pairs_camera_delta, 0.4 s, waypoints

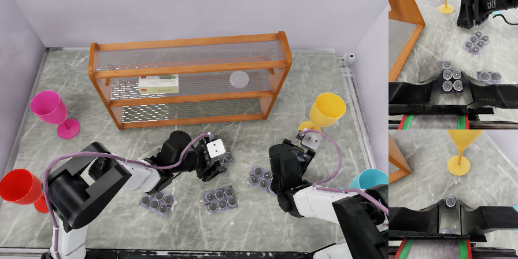R 299 82 884, 45 -47 76, 87 44 -24, 40. L 82 98 873, 90 -6 42, 26 86 -44, 50. Camera 852, -1 -44 -90

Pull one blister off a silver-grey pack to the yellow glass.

R: position x=-1 y=+0 z=+0 rotation rx=+0.0 ry=-0.2 rz=-0.1 grip=-5 | L: position x=+0 y=+0 z=+0 grip=-5
